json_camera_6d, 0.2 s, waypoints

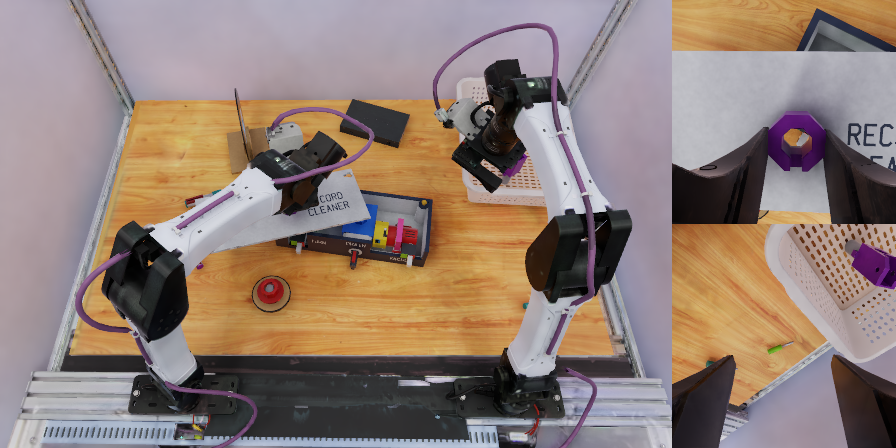R 318 -102 944, 3 26 96, 63 -75 19, 73. L -95 -50 957, -23 -16 96, 96 -22 19, 40. Camera 974, 0 -50 -87
{"right": {"position": [0.318, -0.102, 0.944], "rotation": [-0.774, -0.605, 0.186, 0.632, -0.751, 0.189], "gripper": 0.073}, "left": {"position": [-0.095, -0.050, 0.957], "rotation": [-0.177, -0.963, -0.204, 0.957, -0.217, 0.192], "gripper": 0.040}}

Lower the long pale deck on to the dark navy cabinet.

{"right": {"position": [0.318, -0.103, 0.944], "rotation": [-0.775, -0.604, 0.186, 0.632, -0.752, 0.189], "gripper": 0.073}, "left": {"position": [-0.007, -0.071, 0.958], "rotation": [-0.013, -0.970, -0.244, 1.000, -0.010, -0.016], "gripper": 0.000}}
